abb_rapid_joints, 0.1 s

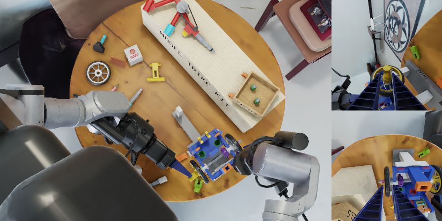R joints -39 -27 38 -74 -48 74 40, 369 -118 158, 1 15 -99, -99 11 1, 21. L joints -13 14 -39 -48 -55 -47 143, 221 -61 120, 13 -92 -38, 4 39 -92, 25. Camera 166 -33 1312, 11 12 -99, 74 -67 0
T_ROB_R: MoveAbsJ [-38.9,-27.4,37.6,-74.2,-48.2,74.2,39.6], vmax, fine, tool0;
T_ROB_R: g_MoveTo 21.1;
T_ROB_L: MoveAbsJ [-12.8,14.0,-39.0,-47.8,-55.3,-46.9,142.6], vmax, fine, tool0;
T_ROB_L: g_MoveTo 24.6;

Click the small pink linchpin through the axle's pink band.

T_ROB_R: MoveAbsJ [-38.8,-28.2,37.1,-76.1,-48.5,75.4,40.3], vmax, fine, tool0;
T_ROB_R: g_MoveTo 21.5;
T_ROB_L: MoveAbsJ [-11.7,15.5,-39.5,-50.3,-55.6,-46.6,141.6], vmax, fine, tool0;
T_ROB_L: g_MoveTo 24.2;
